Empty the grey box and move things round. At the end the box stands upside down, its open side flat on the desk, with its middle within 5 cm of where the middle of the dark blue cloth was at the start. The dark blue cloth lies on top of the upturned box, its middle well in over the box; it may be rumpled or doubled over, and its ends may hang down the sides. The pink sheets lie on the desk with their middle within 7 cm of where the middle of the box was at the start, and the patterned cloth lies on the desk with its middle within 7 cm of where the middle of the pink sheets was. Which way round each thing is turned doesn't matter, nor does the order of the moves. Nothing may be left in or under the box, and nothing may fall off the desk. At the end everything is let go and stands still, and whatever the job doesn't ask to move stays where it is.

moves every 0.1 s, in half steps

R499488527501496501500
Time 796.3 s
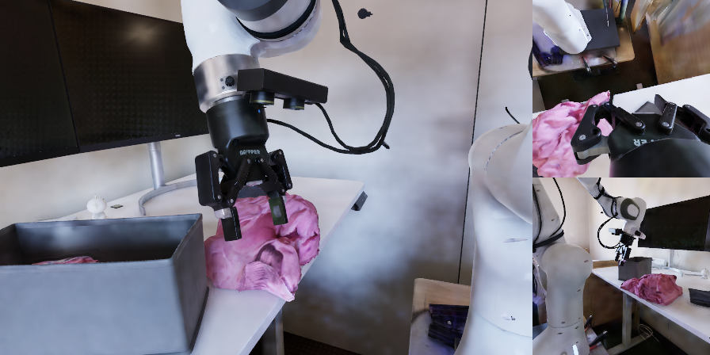C513 R498540342516594471438487423088e600442341

R496474555500492503500
R494462581501488504500
R495462574500490503500
R496460578501488501500
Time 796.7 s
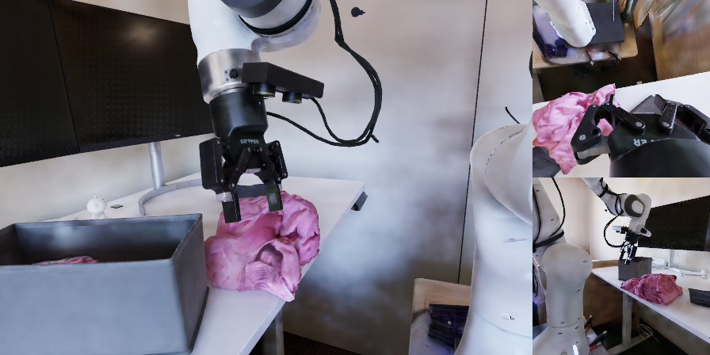C513 R497537350514595472440486421088e600442342

R496462581501486501500
R498462591501484501500
R498468574500486497500
R498472579500486497500
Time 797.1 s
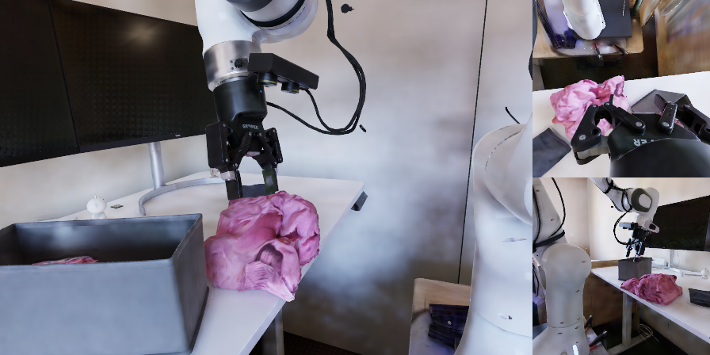C513 R496533362512596474446485417088e599442343

R496478583501484499500
R495478596500482500500
R496482578499486499500
R498484582499486499493
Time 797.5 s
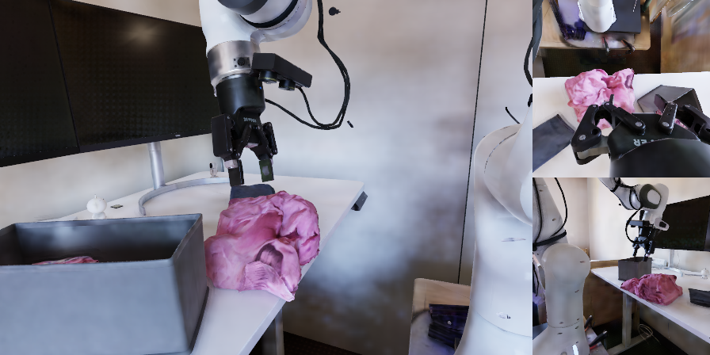C513 R495531372512596475451484414088e596441345

R496488586501484499493
R497490598501482499495
R496492578501486499500
R495492582501486499500
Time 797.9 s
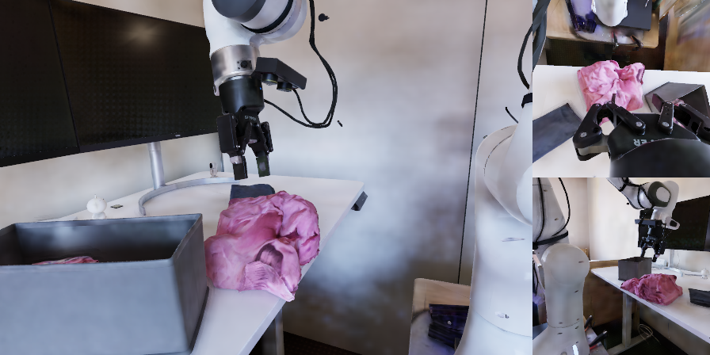C513 R494531384511597476457483411081e592441348

R495494588501484499500
R492494599501482501500
R495494582500486500500
R492494588500486500492
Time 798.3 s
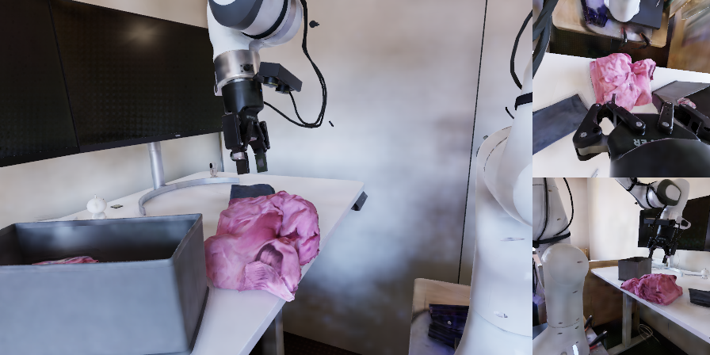C513 R494531396511597477463483409080e587441351

R491494592501486501492
R490494602503484503494
R491494584503486500500
R489496588503486500500
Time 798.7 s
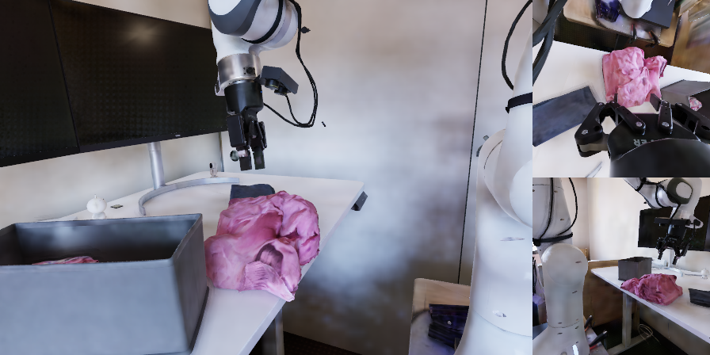C513 R493531408510597478469482407073e582441355

R489496593503484500500
R490496605503482503500
R491496586501486501500
R491498592501486501493
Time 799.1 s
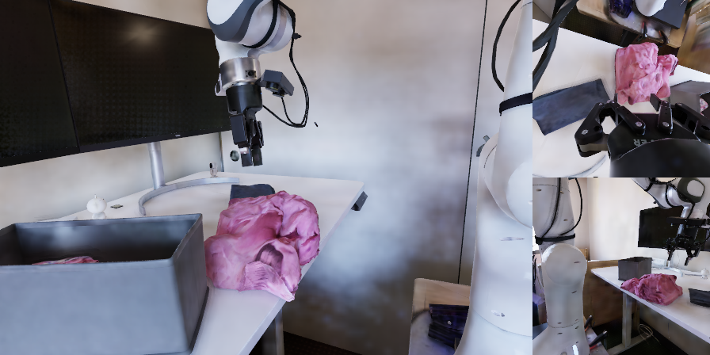C513 R492532419509597479476482405072e577442358

R488498595503486503493
R487496605503484503495
R488496586503486503500
R488498589503486503500
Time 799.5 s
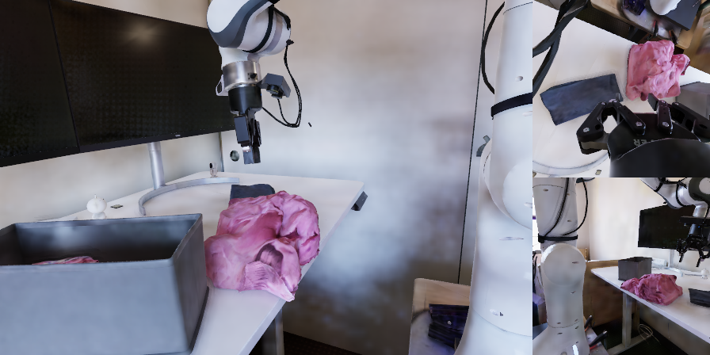C513 R492532430508598481481483403066e572443362

R487500593503484503500
R485500603503484503500
R487500585501488501500
R485504589500488503494
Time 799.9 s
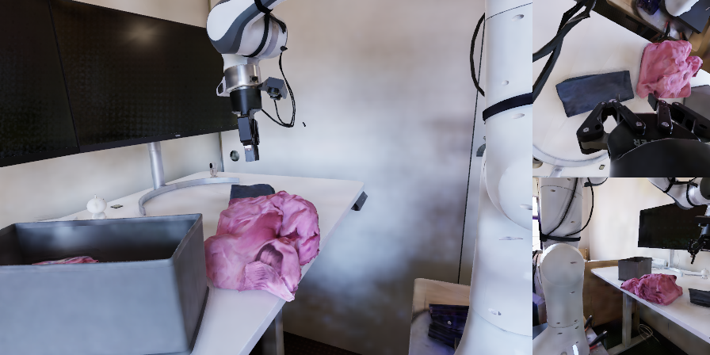C513 R491533443508598483488484402065e566446368

R484506591499486504494
R482506601500484506495
R482504581497488506500
R482506584497488506500
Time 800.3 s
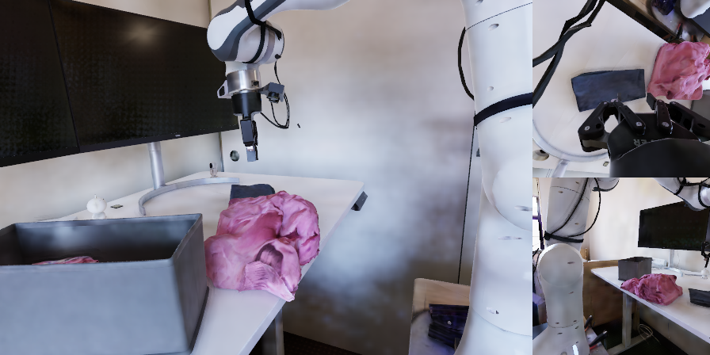C513 R491534454507599485494485401059e561448373

R481508585497486506500
R481510596497484506500
R484508577496488504500
R485510581496488504500
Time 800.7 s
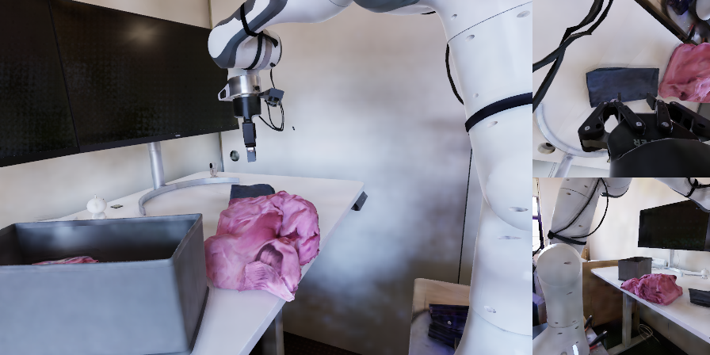C513 R489537467505599486501486401059e555454380

R485512584496486504500
R484512588497486506500
R485510575496488504500
R485510567496488504500
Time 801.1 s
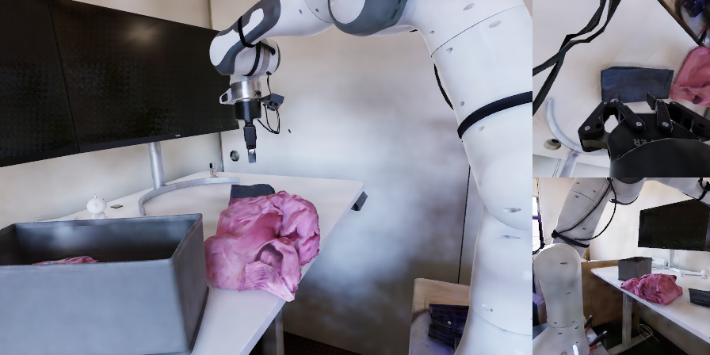C513 R489539477504599487507487401059e551459386

R485508558496490504500
R485506552496490504500
R486504545496492504500
R486502540497492503500
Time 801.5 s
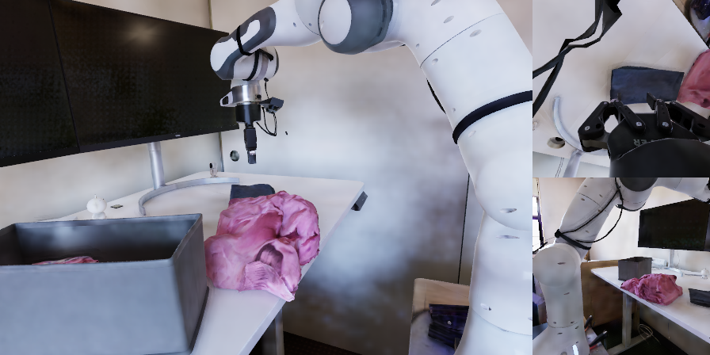C513 R488542485504599488511487401059e548464392

R486500531496494501500
R486500526494494503500
R487498521494494503500
R489500523496494504500
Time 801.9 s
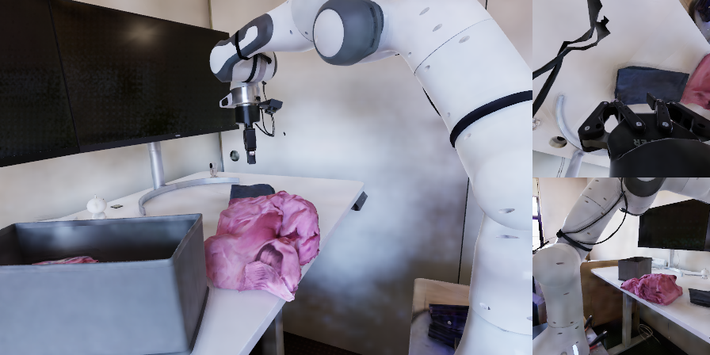C513 R487542489504599488513487402059e547468395

R490500521496494504500
R490498516496496504500
R490496510494496503500
R492494506494498503500
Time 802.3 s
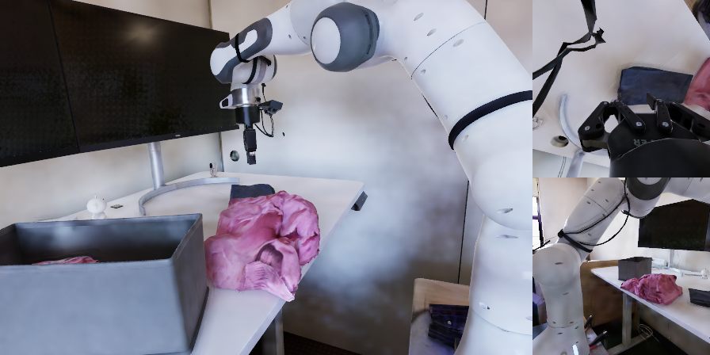C513 R487543492504599488514487402059e546470397

R492494503494498503500
R492494500496498504500
R493494499496498504500
R494496500
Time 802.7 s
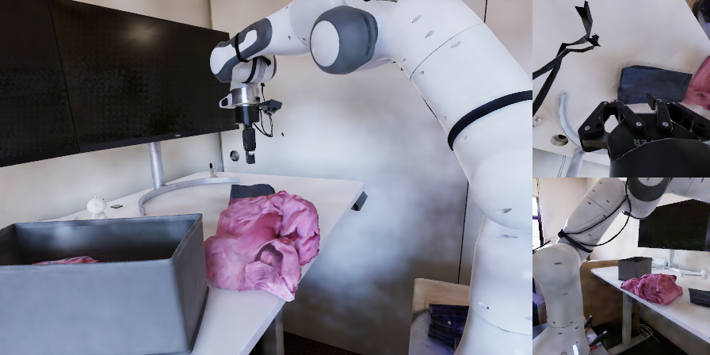C513 R486542492503599487515487402059e546471398

hold
hold
hold
hold
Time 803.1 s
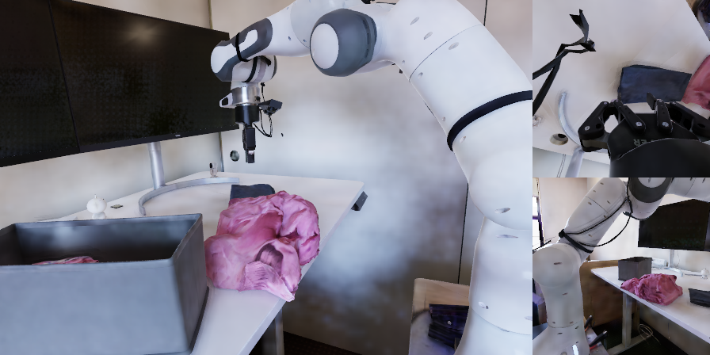C513 R486542492502599486516486402059e546472399

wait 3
R503528500500506500500
R503558503500512500500
R503558503500512500500
R501576507503518500500
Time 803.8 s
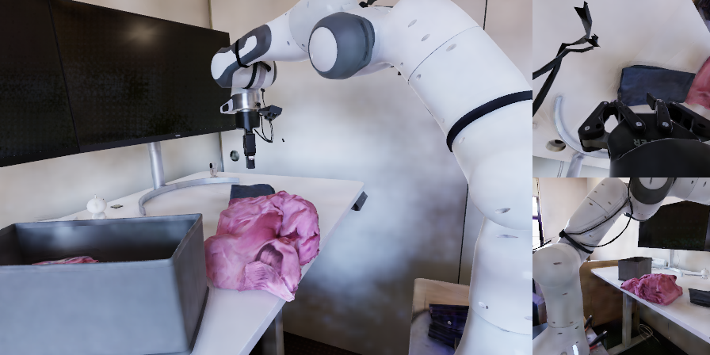C513 R486548492502599484513484402059e546473400

R501578507503520500500
R500568506504518501500
R501562504504516501500
R501554504504516501500
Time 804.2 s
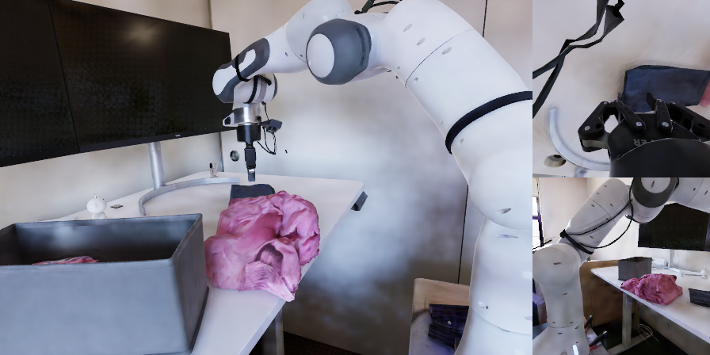C513 R487557493502599484508484402059e545475401

R500548503504516501500
R500542503504514501500
R500536503504512501500
R500526503506510500500
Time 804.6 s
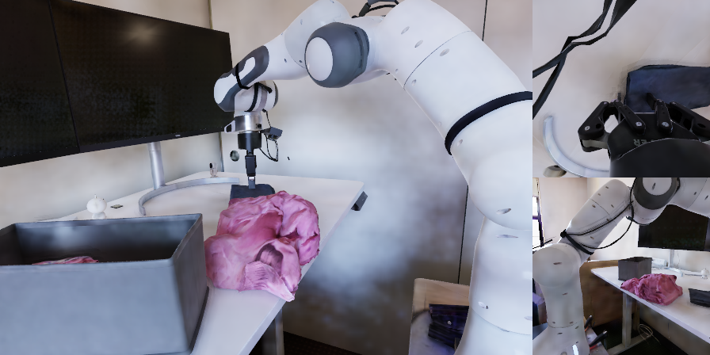C513 R487563493501599483504483401059e544476401

R500522503506508500500
R499520501504508501500
R500524500504506501500
R500526500504506501500
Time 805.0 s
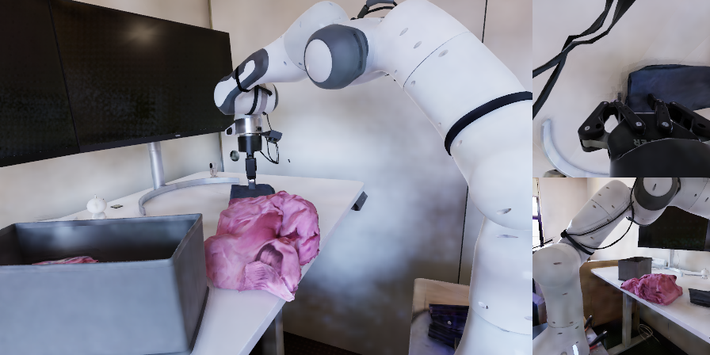C513 R487565493501599483503483401059e544476401

R500526500507506501500
R499520501506506503460
R500516500504506501460
R500514500506506500460
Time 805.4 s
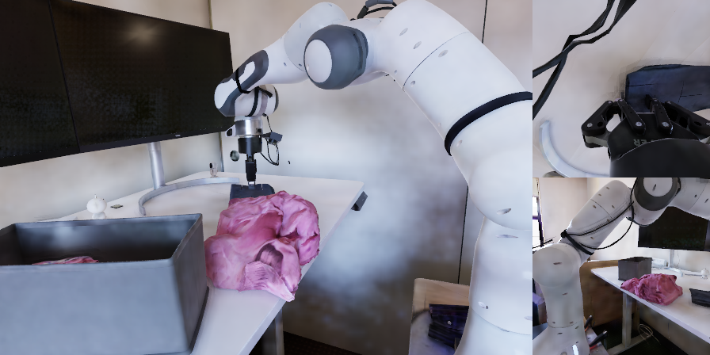C513 R486566493500599483503483401042e544476401

R501514501506506500460
R503518497504504499463
R504522493503504497472
R506524491503504497482
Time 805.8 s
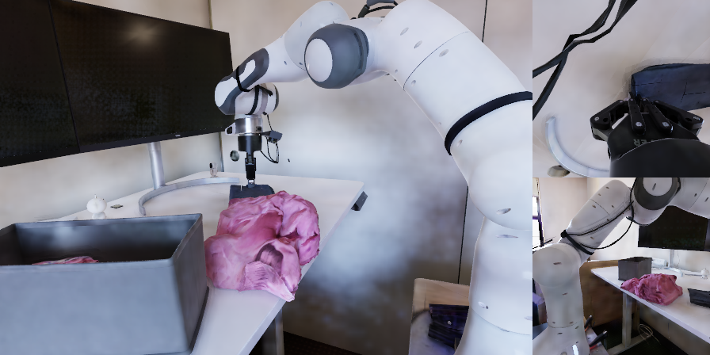C513 R486565494499599485502485401010e544476401

R506526491501504499490
R506526491501504499490
R506524491501504499490
R506524491
R506524491
R506524491
R506524491
R506524491
R506524491
R506524491
R506524491
R506524491
R506524491
R506524491
R506524491
R513502498501512499490
R521480507501520499490
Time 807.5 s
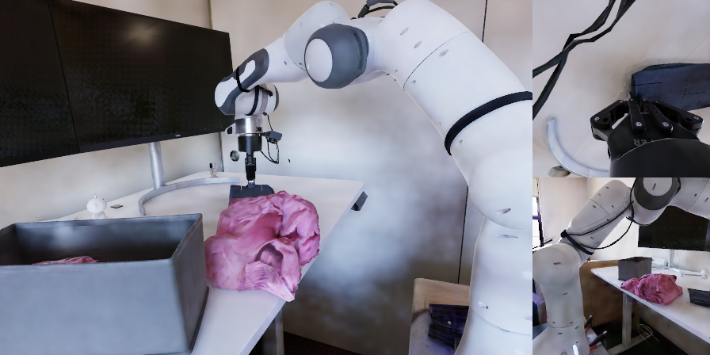C513 R486565494499599485501485401010e544476402

R536478521501534499490
R548478534501544499490
R555480541501550499490
R557482542501554499490
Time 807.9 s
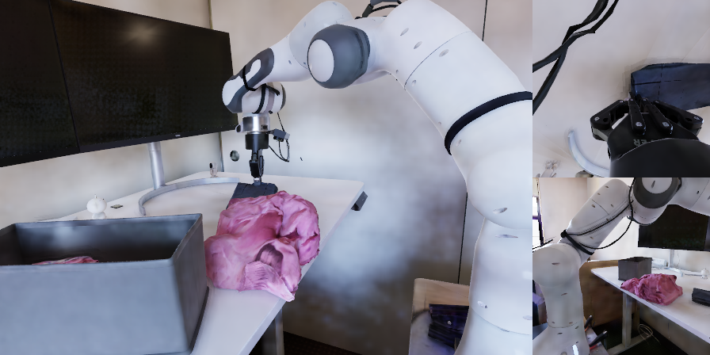C513 R492564499498599485481485403010e546476403

R557484542500556500490
R555486541501556501490
R560488539503556500490
R563492539503556500490
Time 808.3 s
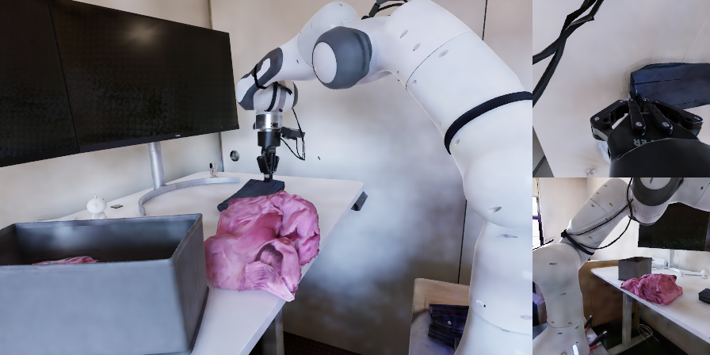C513 R501563505494599486456484411010e549476405

R565494536503556500490
R567494535503556500490
R572494532503556500490
R575492529503556500490
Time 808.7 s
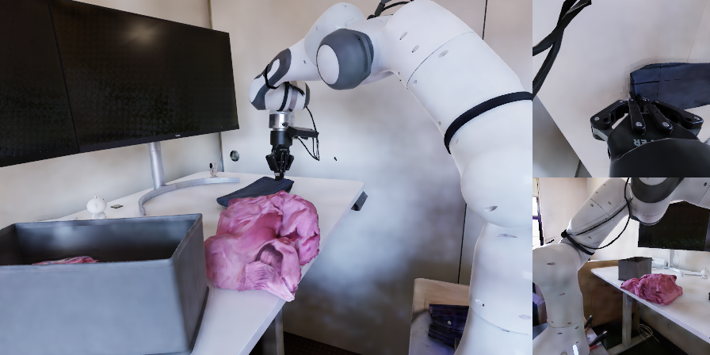C513 R510563510491599487435485426010e552475406

R579492525504556501490
R581490521504556501490
R585488516504556501490
R588486511503558500490
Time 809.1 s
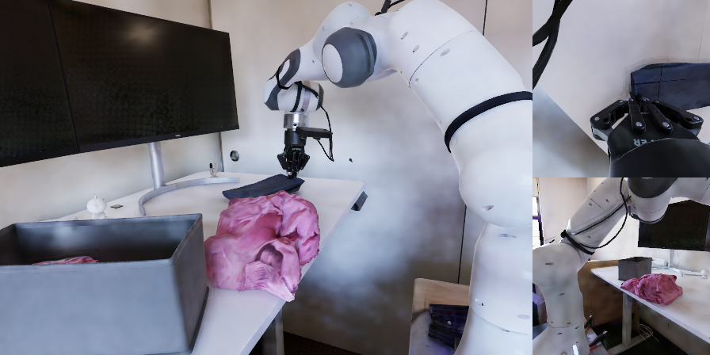C513 R521564515489599490418486445010e555474406

R591486508503558500490
R593486505504558501490
R591488502504554501490
R583490498503548503490
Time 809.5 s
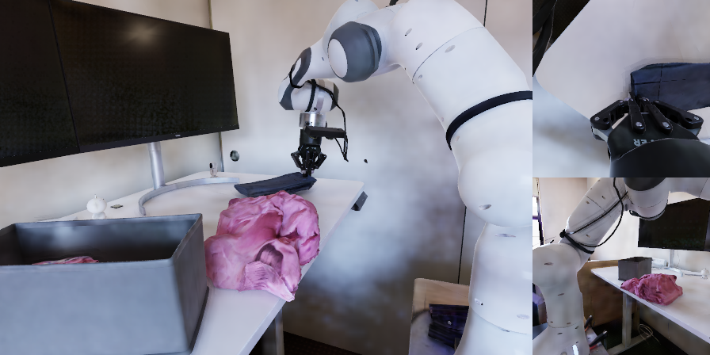C513 R534564518488599494406487468010e557471406

R573490494503542503490
R549490493503530503490
R540492491504524501490
R534494491504522501490
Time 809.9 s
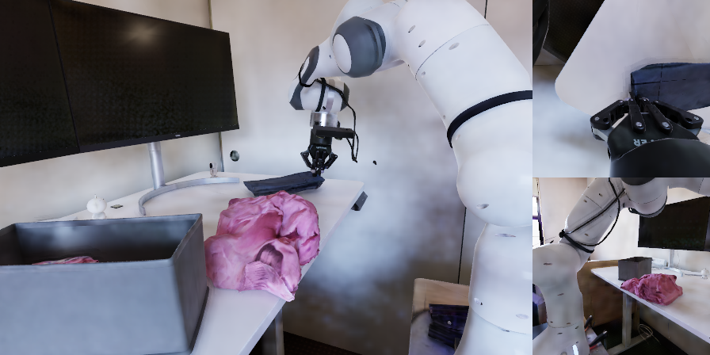C513 R541564518487599496403486480010e559469405

R534494491503522500490
R535494493503520500490
R535494493503518500490
R532496493504516501490
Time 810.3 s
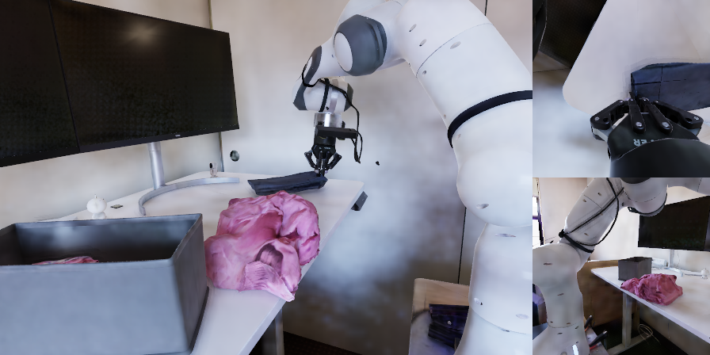C513 R545564518487599497402487488010e560468405

R532496493504516501490
R531496491503516503490
R528496491501514501490
R523496491503510500525
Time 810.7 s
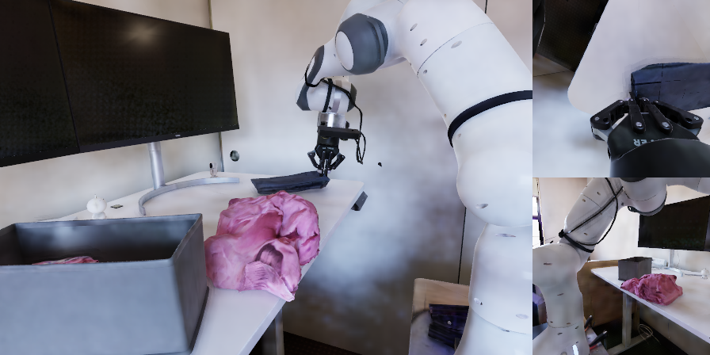C513 R547564519486599498401486492010e561468404

R518494490503508500525
R514494491503508500524
R510494490503506500516
R507494490503506500506
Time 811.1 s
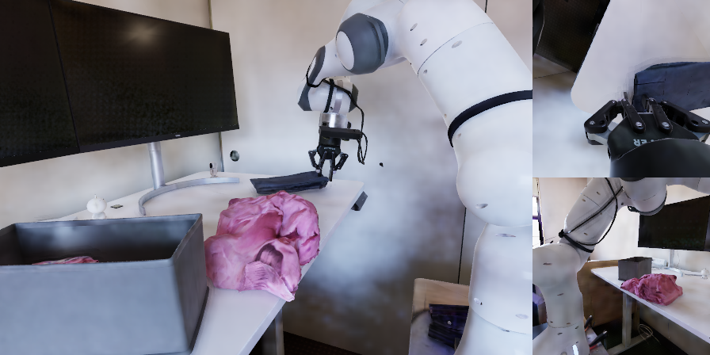C513 R549565519486599498401486494035e561468404

R506492489
R504492490
R503494491
R503496497
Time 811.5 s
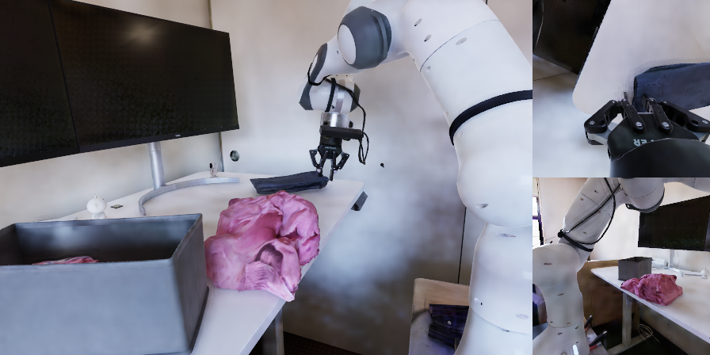C513 R549564517485599499401485496035e561466403

hold
R503500503
R503502503
R503502503
R503502503
R503502503
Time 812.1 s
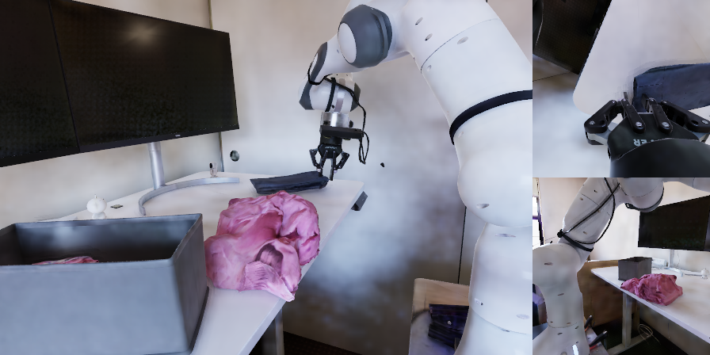C513 R549564517486599499401486496035e561465402

R503502503
R501502504
R501500504
R500500503
R499500504
R499500504
R499500504
R499500504
R499500504
R499500504
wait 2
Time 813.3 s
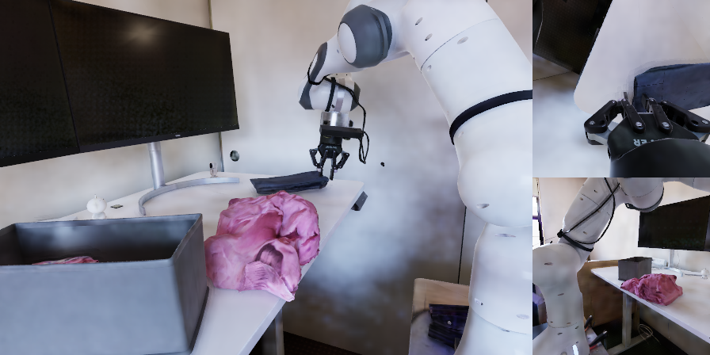C513 R549563517486599500401486496035e561465402

hold
hold
hold
hold
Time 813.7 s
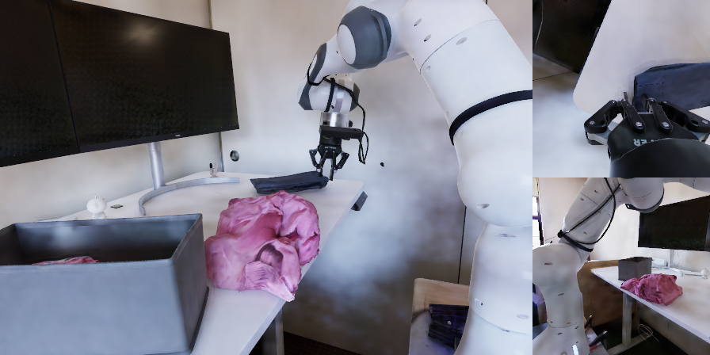C513 R549564518487599500401487496035e561466402

hold
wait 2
R496456490499494501500
R490412482500488500500
R467390448500478500500
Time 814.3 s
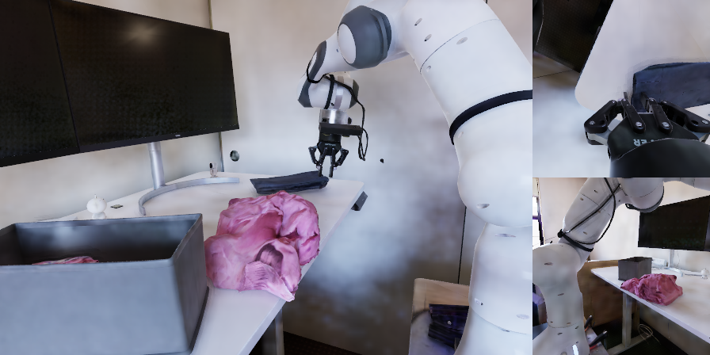C513 R549559518488599500401488493035e561465401

R446382413499470501500
R435404392499468501500
R437430382497468503500
R444454380497470503500
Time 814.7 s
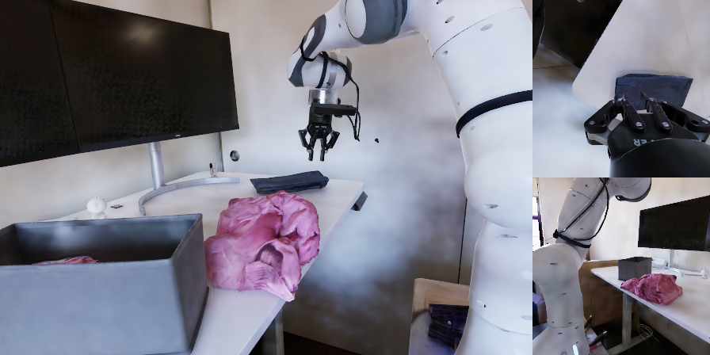C513 R539545510490599500402490481035e563457393

R465476401496478504500
R468478404496478504500
R465476404499476504500
R455470397499474504500
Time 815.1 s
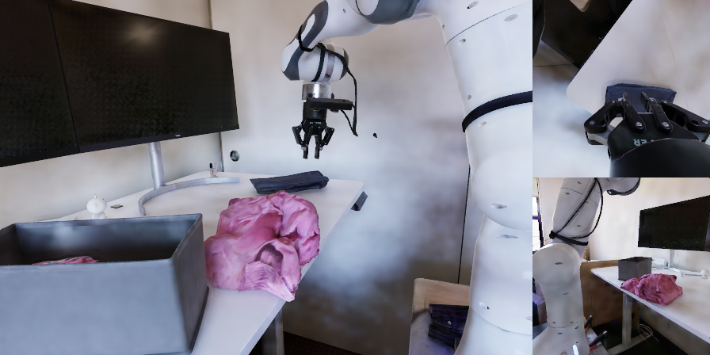C513 R535542501491600499404491474035e564453386

R460474413499478504500
R457472410500478506500
R457474407500476506500
R451472399499474504500
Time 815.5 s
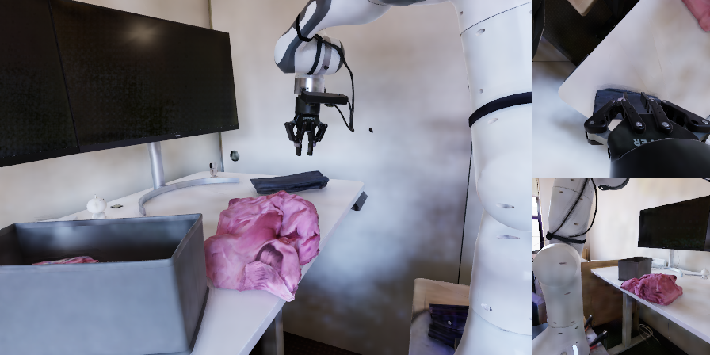C513 R527537491491600498407491463035e567449379

R461478414499478504500
R460478410500478503500
R460480404500478503500
R452480394500476503500
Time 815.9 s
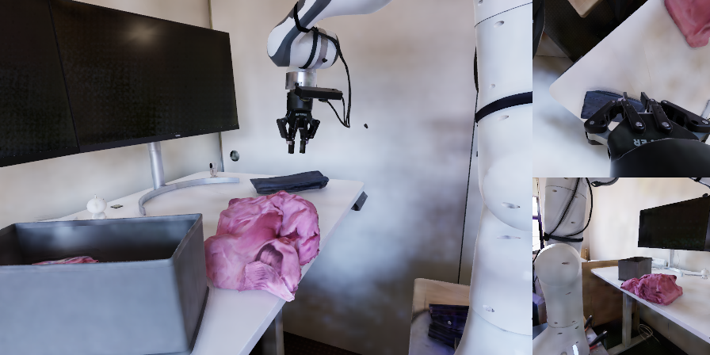C513 R521534482492600498411492454035e570446374

R461482411499482504500
R461484408500482503500
R461484406500480503500
R454484396500476503500
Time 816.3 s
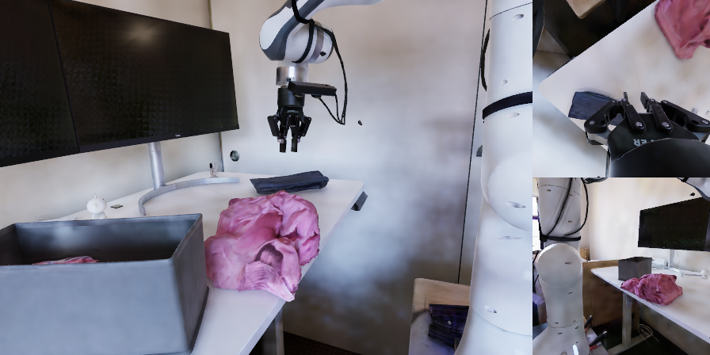C513 R514531472492600497416492447035e573444369

R463488413500480503500
R461488408500480503500
R462490407499480501500
R455492397500478500500
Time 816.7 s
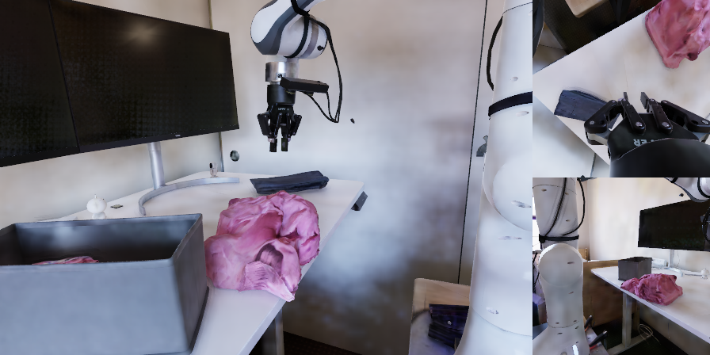C513 R508529464492600497420492440035e576443366

R467494414500482500500
R465494410500480500505
R465496407499478501505
R460496399500476500500
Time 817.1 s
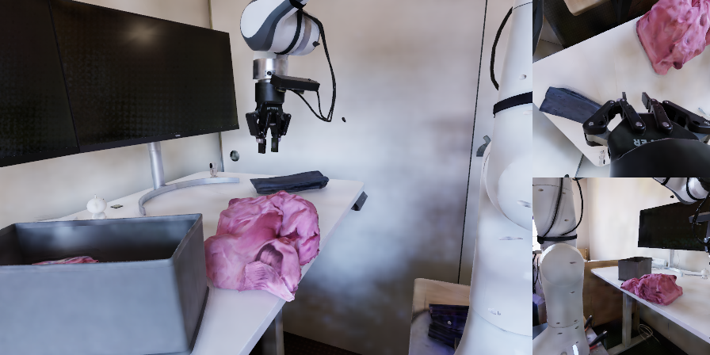C513 R500528453493600497427493432040e578442362

R470498414500480500500
R468498413500480500500
R468498410500480500500
R461498403500478500500
